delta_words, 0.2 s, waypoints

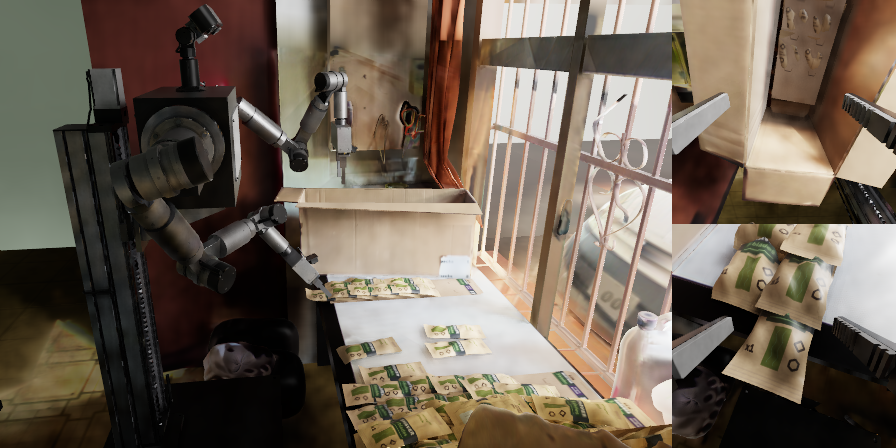R -43 675 1299, 55 79 28, 45 0 -89, 80. L 17 405 1569, 1 100 -1, 13 -1 -99, 92. Camera 717, 0 34 94, 100 0 0

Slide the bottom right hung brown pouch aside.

R right 6 down 21 away 2 tipaway 0 open 1 L tipaway 0
